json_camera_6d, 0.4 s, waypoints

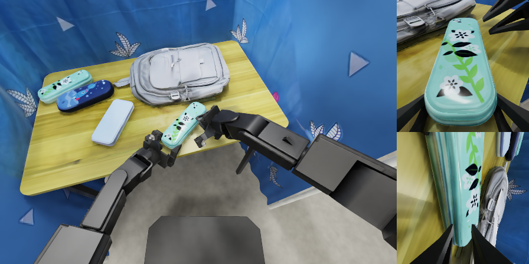R 6 -43 650, -63 -15 77, -46 -73 -51, 23. L -103 36 658, 50 -46 73, 83 49 -27, 78. Base. Camera 599, -1 -50 -87
{"right": {"position": [0.006, -0.043, 0.650], "rotation": [-0.633, 0.669, -0.388, -0.455, -0.728, -0.512], "gripper": 0.023}, "left": {"position": [-0.103, 0.036, 0.658], "rotation": [0.232, -0.742, -0.629, 0.832, 0.486, -0.267], "gripper": 0.078}, "base": [0.000, 0.000, 0.000]}

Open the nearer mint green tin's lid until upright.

{"right": {"position": [0.012, -0.037, 0.656], "rotation": [-0.637, 0.669, -0.384, -0.447, -0.726, -0.523], "gripper": 0.022}, "left": {"position": [-0.096, 0.040, 0.657], "rotation": [0.224, -0.747, -0.626, 0.829, 0.484, -0.281], "gripper": 0.038}, "base": [0.000, 0.000, 0.000]}
